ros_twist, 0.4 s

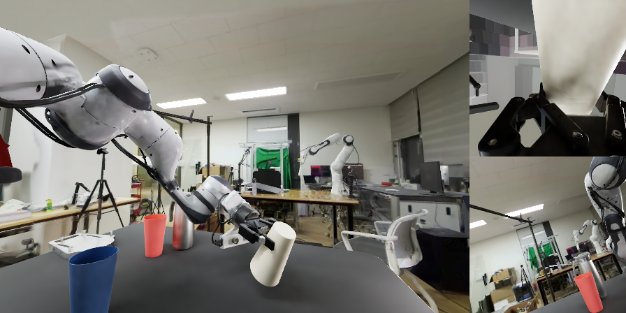R 552 -242 153, -49 -84 -22, 86 -50 -3, 65. Camera 82 -324 340, 91 42 8, 42 -91 1

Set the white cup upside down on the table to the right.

twist: {linear: {x: -0.018, y: -0.022, z: -0.016}, angular: {x: -0.53, y: 0.26, z: 0.00}}
gripper: {position: 0.026}
